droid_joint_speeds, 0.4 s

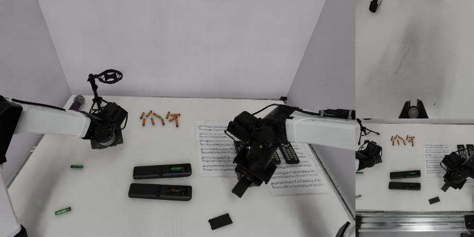R joints 43 90 64 -60 0 82, 209 -203 100, 6 5 -100, 61 79 8, 31. L joints -31 104 61 -18 -29 -41, 397 263 69, 61 21 -76, 31 -95 -2, 10. Camera -176 7 670, 76 0 -65, 1 -100 2

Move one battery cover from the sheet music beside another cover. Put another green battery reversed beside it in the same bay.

[0.16, 0.44, 0.33, 0.05, -0.09, 0.32, 0.73, 0.02, 0.14, 0.33, -0.47, 0.11, -0.27, 0.96]
